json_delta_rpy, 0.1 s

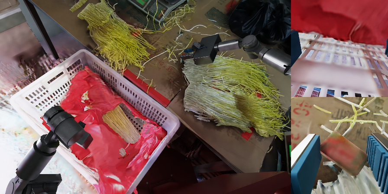R 660 -188 73, 47 47 -74, 75 -66 6, 38. L 366 390 2, -1 0 -100, -69 -72 1, 74. Camera 172 258 760, 38 -23 -89, -26 -96 13

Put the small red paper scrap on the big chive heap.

{"right": {"position": {"x": -11.7, "y": -10.1, "z": 15.3}, "rotation": {"roll": 0.0, "pitch": 0.2, "yaw": 1.0}, "grip": 0.20}}
